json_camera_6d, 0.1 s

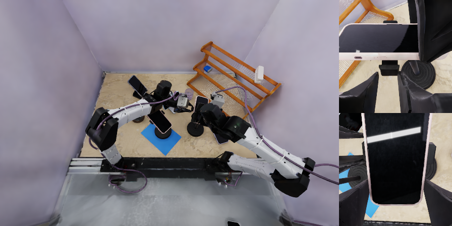R 163 18 711, -9 -38 92, 95 23 19, 75. L 117 -26 744, 96 24 16, -21 96 -18, 26. Camera 855, 1 -48 -88
{"right": {"position": [0.163, 0.018, 0.711], "rotation": [0.287, -0.897, -0.337, 0.954, 0.234, 0.189], "gripper": 0.075}, "left": {"position": [0.117, -0.026, 0.744], "rotation": [0.199, -0.139, -0.970, -0.214, 0.960, -0.181], "gripper": 0.026}}

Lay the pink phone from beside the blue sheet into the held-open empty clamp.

{"right": {"position": [0.168, 0.019, 0.713], "rotation": [0.276, -0.898, -0.342, 0.959, 0.232, 0.165], "gripper": 0.035}, "left": {"position": [0.117, -0.026, 0.744], "rotation": [0.199, -0.139, -0.970, -0.214, 0.960, -0.181], "gripper": 0.000}}
